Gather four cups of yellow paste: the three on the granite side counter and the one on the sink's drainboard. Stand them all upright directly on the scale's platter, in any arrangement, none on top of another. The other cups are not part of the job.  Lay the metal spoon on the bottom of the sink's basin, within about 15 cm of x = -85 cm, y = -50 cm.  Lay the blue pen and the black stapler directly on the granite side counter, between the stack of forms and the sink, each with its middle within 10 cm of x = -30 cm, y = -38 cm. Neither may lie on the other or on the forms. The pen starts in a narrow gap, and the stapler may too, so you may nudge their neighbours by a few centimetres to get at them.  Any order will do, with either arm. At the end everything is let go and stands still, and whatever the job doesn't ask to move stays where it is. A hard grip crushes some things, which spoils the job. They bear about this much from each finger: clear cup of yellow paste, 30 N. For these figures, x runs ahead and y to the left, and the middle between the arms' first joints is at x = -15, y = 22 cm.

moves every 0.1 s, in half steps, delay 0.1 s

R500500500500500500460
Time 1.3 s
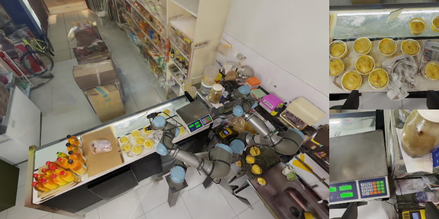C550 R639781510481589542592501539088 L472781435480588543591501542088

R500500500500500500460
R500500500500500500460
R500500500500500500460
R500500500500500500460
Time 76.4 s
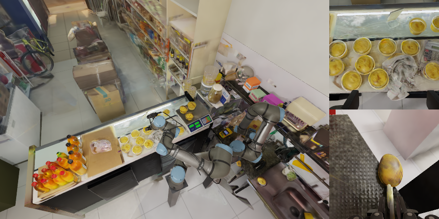C550 R708919429465569436407466514019 L472781435480588543591501542088

R491516481
R491516481
R491518481
R493514486
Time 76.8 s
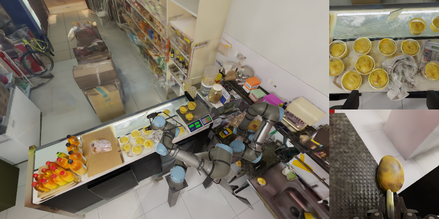C550 R706922426465569436407466514019 L472781435480588543591501542088

R493512488
R496508493
R496506493
R499504498500500500493
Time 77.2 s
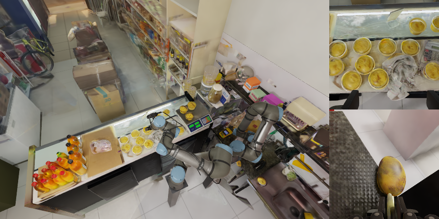C550 R705924424465569436407466514019 L472781435480588543591501542088

R499502498500500500493
R500502500500500500493
hold
R500502500500500500488
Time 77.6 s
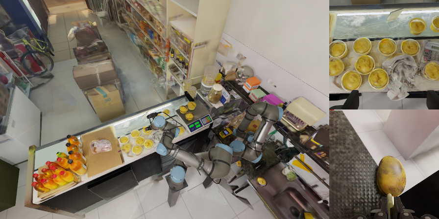C550 R705924424465569436407466514012 L472781435480588543591501542088

R500502500500500500488
R500500500500500500489
R499496502500500500492
R500498500500500500492
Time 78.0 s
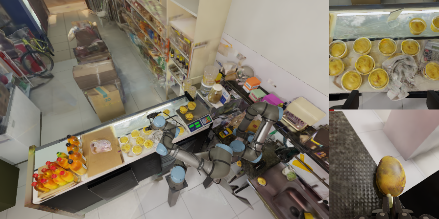C550 R705924424465569436407466514009 L472781435480588543591501542088

R499498498500500500492
R499498487
R497498479
R499500473
R497500472
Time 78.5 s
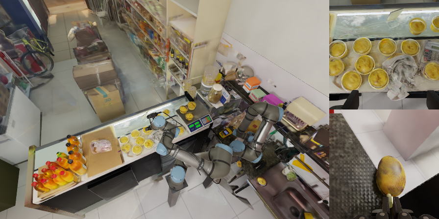C550 R705923421465569436407466514009 L472781435480588543591501542088

R497500472
R497500472
R499500473
R497500472
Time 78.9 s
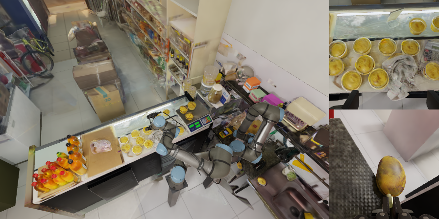C550 R704923416465569436407466514009 L472781435480588543591501542088

R497500474
R497500472
R499500473
R497500472
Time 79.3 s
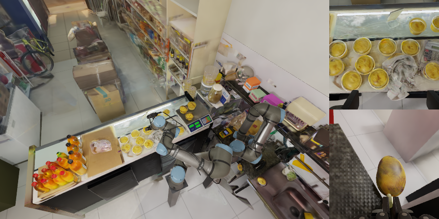C550 R704923411465569436407466514009 L472781435480588543591501542088

R497500472
R497500472
R497498472
R496496476
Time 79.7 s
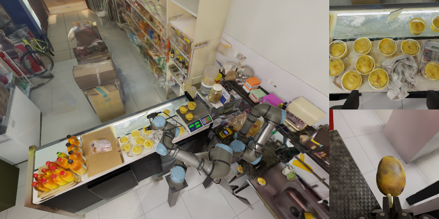C550 R703923407465569436407466514009 L472781435480588543591501542088

R498496483
R499488487
R499480487
R497472487
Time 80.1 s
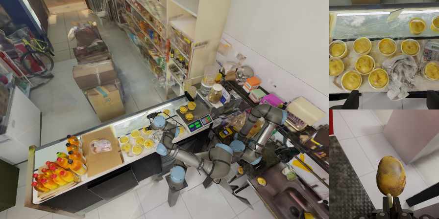C550 R703921404465569436407466514009 L472781435480588543591501542088

R499470489
R500478494
R501478496
R501474498
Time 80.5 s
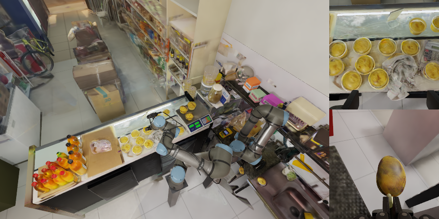C550 R703917402465569436407466514009 L472781435480588543591501542088

R501478498
R500490500
hold
hold
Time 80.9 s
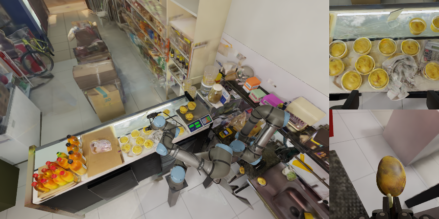C550 R703915402465569436407466514009 L472781435480588543591501542088

hold
R500500500500502500492
R499500498500510500492
R497500497500520500492
R497500495501530498492
R497498495503540497492
R498496493503548497492
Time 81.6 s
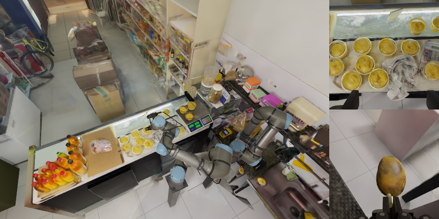C550 R702915401456569443410466529009 L472781435480588543591501542088

R500492492503556497492
R503490488501562498492
R509484484501568496492
R510482478501572496492
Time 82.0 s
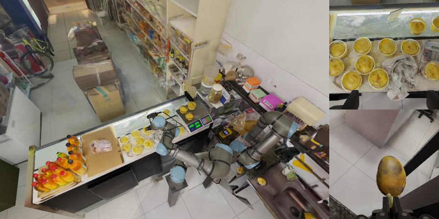C550 R702913399439570464427467560009 L472781435480588543591501542088

R514476471502576494492
R514472462501580496492
R514466454501580496492
R512464447501580496492
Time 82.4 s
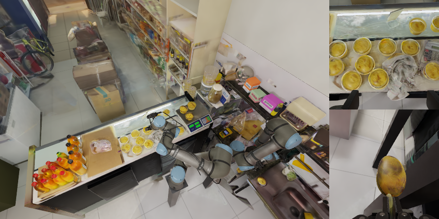C550 R704908392431572498464468588009 L472781435480588543591501542088

R510460441501580496492
R505456435501578496492
R498454429501576498492
R492454430501572498492
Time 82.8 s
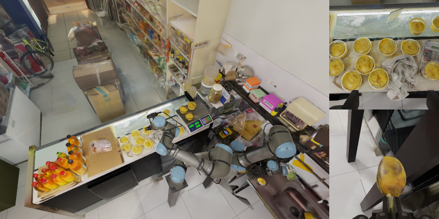C550 R705900381439573531509468594009 L472781435480588543591501542088

R488454430501568498492
R483454433499560498492
R479458438499554498492
R479462447501546498492
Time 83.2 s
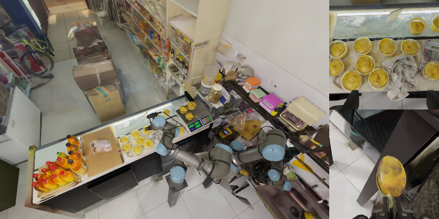C550 R702892369457574552545468583009 L472781435480588543591501542088

R480468457501538498492
R484476467500528500492
R489484480498516499492
R496492491500508500492
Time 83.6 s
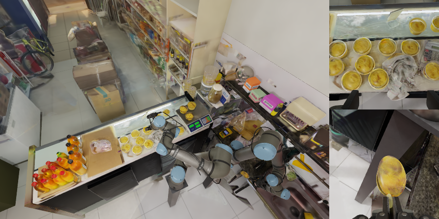C550 R698888362468574559560468573009 L472781435480588543591501542088

R501496498
hold
hold
hold
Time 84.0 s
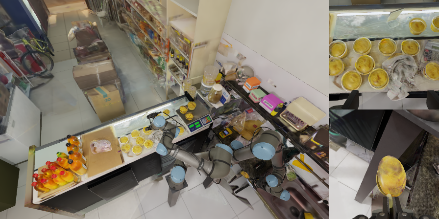C550 R698887362469574560561467572009 L472781435480588543591501542088

R507502496
R527506484498506499492
R556514469495512503492
R588524451493520504492
R612536437490526506492
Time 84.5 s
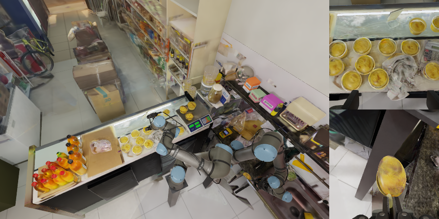C550 R707890357471575560566470569009 L472781435480588543591501542088

R636546427490534506492
R654558419490538506492
R672572414490544506492
R684586411490546508492
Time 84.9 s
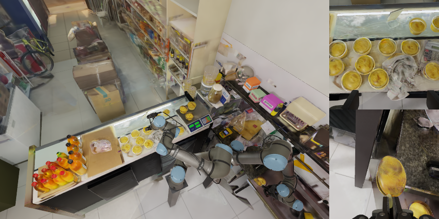C550 R734899343483578560581477553009 L472781435480588543591501542088

R689598412494550509492
R691610415495552509492
R689622422498554508492
R684630432500554508492
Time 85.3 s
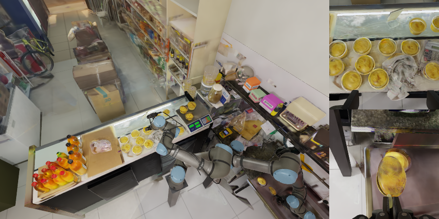C550 R769919327499580560595483524009 L472781435480588543591501542088

R673636441504552507492
R660640452506550508492
R645642462508550508492
R629640475510548509492
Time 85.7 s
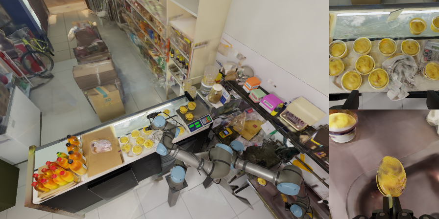C550 R799944317515578560599488492009 L472781435480588543591501542088

R610634484512544508492
R592624496512540508492
R576612504513536506492
R560600508513532506492
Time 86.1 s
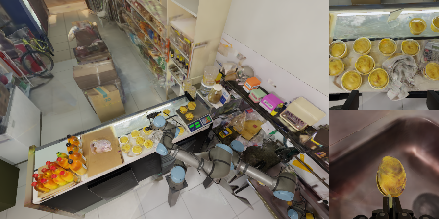C550 R818966315527575560593494465009 L472781435480588543591501542088

R545586510511526505492
R532568511511520505492
R522550512507514504492
R512530508506508502492
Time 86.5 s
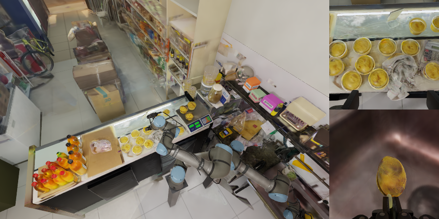C550 R825980317534571561588499452009 L472781435480588543591501542088

R505514505
R502504501
hold
hold
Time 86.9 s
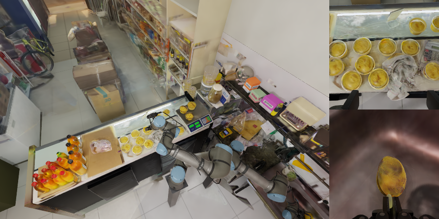C550 R826981317535571561587500451009 L472781435480588543591501542088

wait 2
R498512501
R500522500
R500528500
R500526500
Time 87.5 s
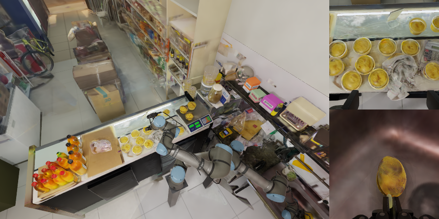C550 R825984317535571561587500451009 L472781435480588543591501542088

R498520501
R500514500
R500508500500500500514
R500504500500500500507
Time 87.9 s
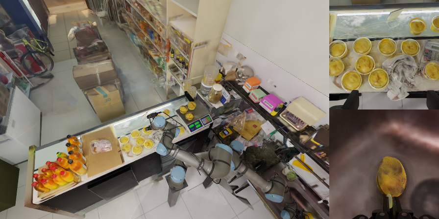C550 R825987317535571561587500451009 L472781435480588543591501542088

R500500500500500500507
hold
R500492500
R500484500
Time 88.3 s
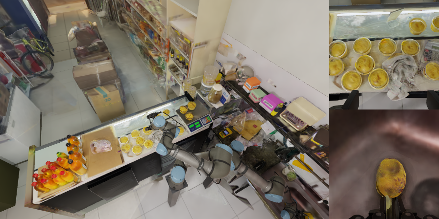C550 R825987317535571561587500451016 L472781435480588543591501542088

R501474498
R505466497
R503464497
R502462499
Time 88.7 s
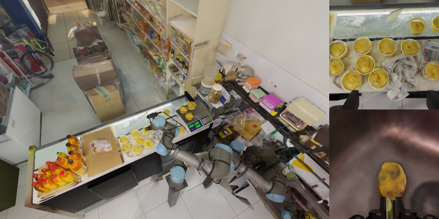C550 R825983317534571561587500451016 L472781435480588543591501542088

R502474499
R502474499
R505472497
R504474499
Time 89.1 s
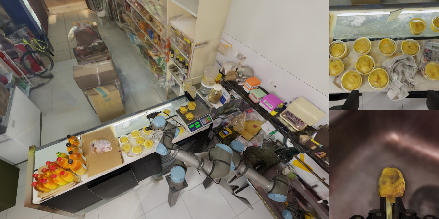C550 R825979317534571562587501451016 L472781435480588543591501542088

R505472497
R502470499
R502474499
R502486499
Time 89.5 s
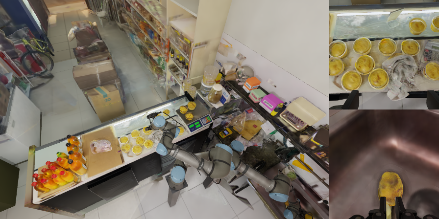C550 R825974317535571561587500451016 L472781435480588543591501542088

R502496499
R502496499
R502496499
R502496499
R502496499
R502496499
hold
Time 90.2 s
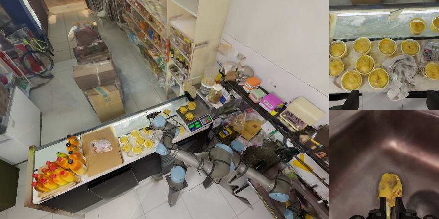C550 R825974317535571561587500451016 L472781435480588543591501542088

hold
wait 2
R494494500501504504500
R473480501504512518500
R441462503507522537500
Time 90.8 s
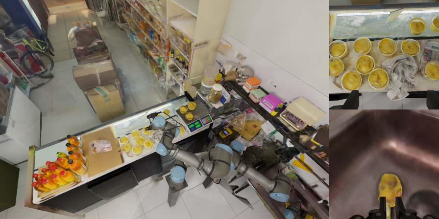C550 R824972317534572561586503449016 L472781435480588543591501542088

R407442508508532554500
R377426517508540564500
R356416526505544568500
R346414533503544567500
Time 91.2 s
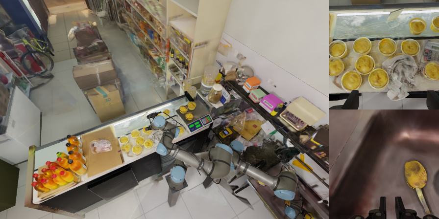C550 R804960320519579558564535432016 L472781435480588543591501542088

R351420537502538561500
R373434534501532550500
R415456525500520531500
R461482512498510514500
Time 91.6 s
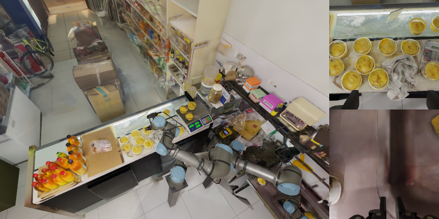C550 R781947326505582556534552422016 L472781435480588543591501542088

R491496504
hold
hold
hold
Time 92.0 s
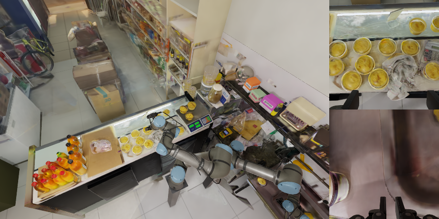C550 R780947326504583556533552421016 L472781435480588543591501542088

R495502509499502502500
R485504531498508508500
R471504563496518514500
R456500587495528519500
R443494603494534521500
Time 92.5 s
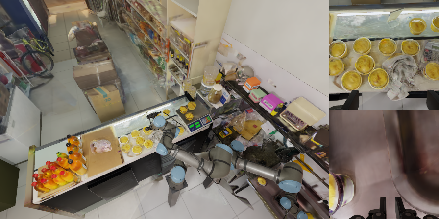C550 R775947336504584554521552417016 L472781435480588543591501542088

R436490605494534521500
R434486598495532519500
R443486580496526515500
R461488552497518512500
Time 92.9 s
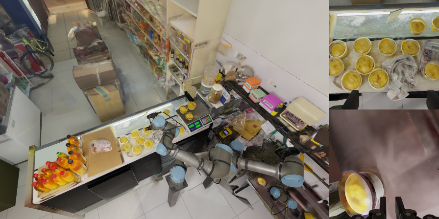C550 R764945354504586550498550414016 L472781435480588543591501542088

R482494522498508506500
R495498505
hold
hold
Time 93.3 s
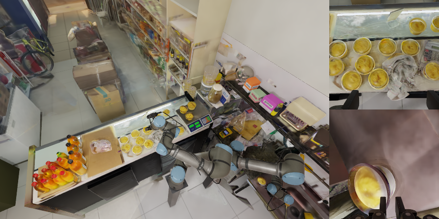C550 R761944357504587550493550413016 L472781435480588543591501542088

hold
R499506502
R500510506
R499516510
R498520514
R498522514
R498522514
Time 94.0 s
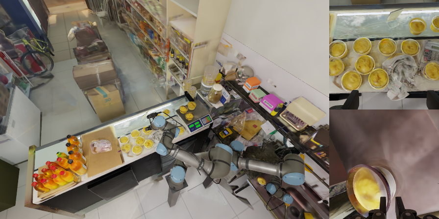C550 R762947358504587549493549413016 L472781435480588543591501542088

R498522514
R498522514
R498522514
R498522514
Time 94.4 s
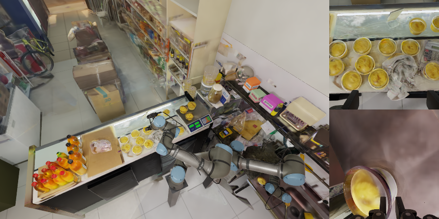C550 R762950360504587549493549413016 L472781435480588543591501542088

R499518512
R497514510
R498508506
R499506504
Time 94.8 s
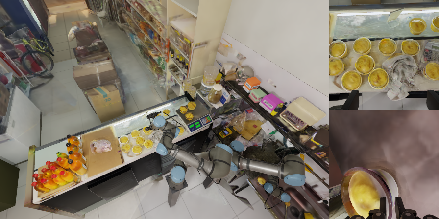C550 R762953362504587549493549413016 L472781435480588543591501542088

R499504504502500501491
R499504502500500500491
R498504501500500500491
R498504501
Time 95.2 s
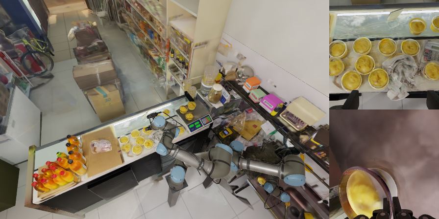C550 R762953362504587549494549413008 L472781435480588543591501542088

R498500501
R498496501
R498488501
R498482501
R502474499
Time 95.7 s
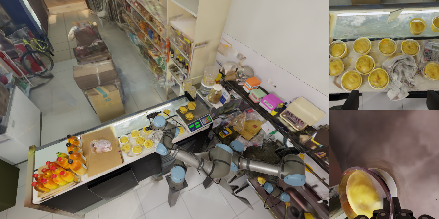C550 R761951362503587550493550413008 L472781435480588543591501542088

R502470499
R502466499
R500466500
R500478500
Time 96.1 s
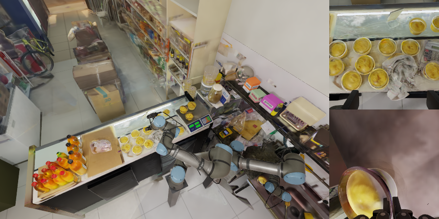C550 R761946362503587550493550413008 L472781435480588543591501542088

R502490501
hold
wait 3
R501490498500502500500
R496460493501510498500
